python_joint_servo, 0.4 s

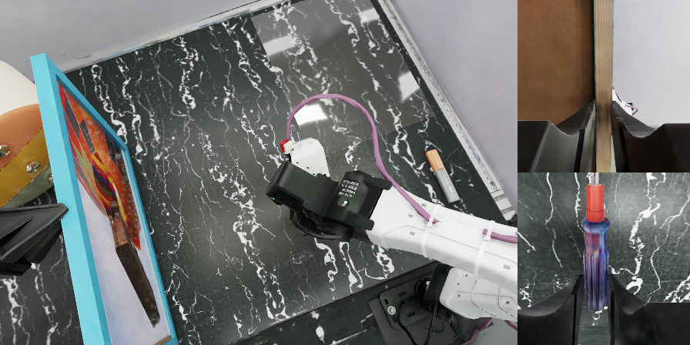R joints 41 86 57 -49 12 41, 219 -135 68, 30 -3 -95, -1 -100 2, 21. L joints 13 70 54 10 72 -84, 304 203 333, 52 -86 -3, 2 -2 100, 15. Camera 142 2 757, 27 -10 -96, -35 -94 0
right.servo_j([0.723, 1.509, 1.000, -0.858, 0.206, 0.708])
right.gripper.move(0.021)
left.servo_j([0.221, 1.230, 0.940, 0.169, 1.260, -1.461])
left.gripper.move(0.015)

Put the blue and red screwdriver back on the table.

right.servo_j([0.582, 1.290, 0.811, -0.856, 0.140, 0.468])
right.gripper.move(0.000)
left.gripper.move(0.000)
